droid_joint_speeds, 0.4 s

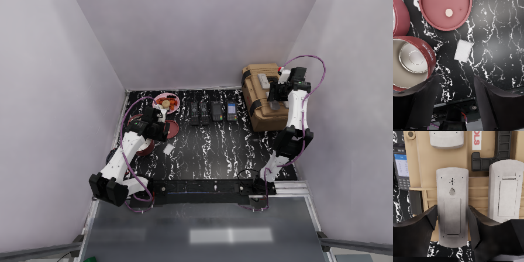R joints -17 106 113 -58 -14 -13, 442 -409 242, 64 3 -77, 3 -100 -1, 49. L joints -19 68 67 -60 -2 -2, 239 228 181, 48 -12 -87, -26 -96 -1, 60. Camera -179 32 952, 50 0 -86, -1 -100 0

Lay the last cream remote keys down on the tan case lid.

[0.00, -0.06, -0.23, 0.17, 0.00, 0.00, 0.96, 0.00, 0.00, 0.00, 0.00, 0.00, 0.00, 0.35]
